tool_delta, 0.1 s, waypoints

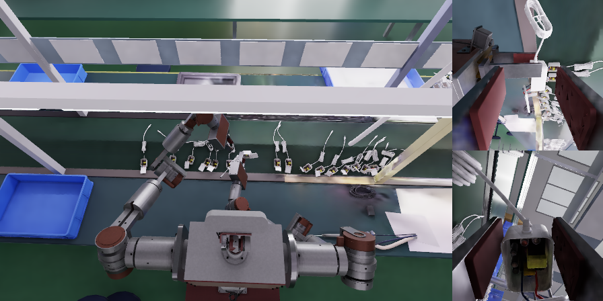R 66 1179 649, 20 8 98, -30 -94 14, 34. L 0 1086 660, 42 90 -11, 16 5 99, 36. Camera 1393, -1 86 50, 100 2 0

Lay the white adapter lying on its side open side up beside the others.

R487491513517490518489 L540491470500500499499
